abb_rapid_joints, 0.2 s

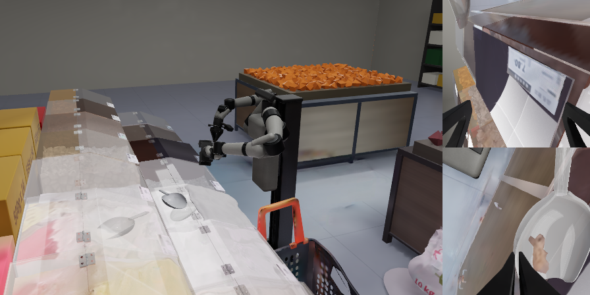R joints -125 122 -115 -138 -7 -17 -72, 246 -239 24, 25 17 -95, 84 45 31, 4. L joints -60 60 -67 -126 -44 -28 -10, 392 -52 19, 14 -86 -49, 18 51 -84, 87. Torso joints 499. Base. Camera 962 1830 778, -32 -88 -34, -94 34 0
T_ROB_R: MoveAbsJ [-124.9,121.7,-115.1,-138.1,-7.1,-16.7,-72.4], vmax, fine, tool0;
T_ROB_R: g_MoveTo 3.7;
T_ROB_L: MoveAbsJ [-59.7,60.1,-66.8,-126.2,-44.1,-27.5,-10.1], vmax, fine, tool0;
T_ROB_L: g_MoveTo 87.1;
Set_torso [499.2];
Set_base [0.0,0.0,0.0];

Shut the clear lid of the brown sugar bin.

T_ROB_R: MoveAbsJ [-125.0,121.5,-115.0,-138.1,-7.1,-16.7,-72.4], vmax, fine, tool0;
T_ROB_R: g_MoveTo 0.0;
T_ROB_L: MoveAbsJ [-59.8,61.7,-66.6,-126.5,-44.2,-28.5,-9.1], vmax, fine, tool0;
T_ROB_L: g_MoveTo 88.2;
